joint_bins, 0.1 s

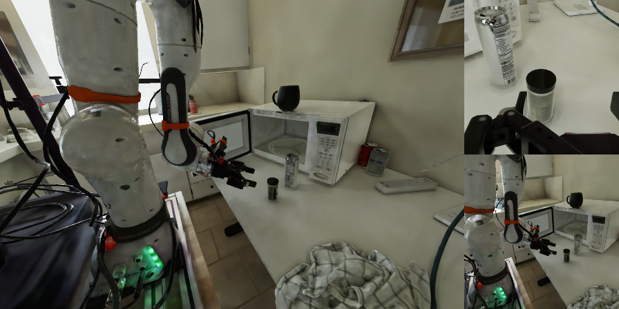R joints 7 14 33 -167 -111 104 -4, 371 62 125, 82 -44 -35, -48 -88 -1, 89. Camera 93 -385 468, 36 84 -42, 90 -43 -9

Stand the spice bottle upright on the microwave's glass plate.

128 129 128 128 127 127 128 255
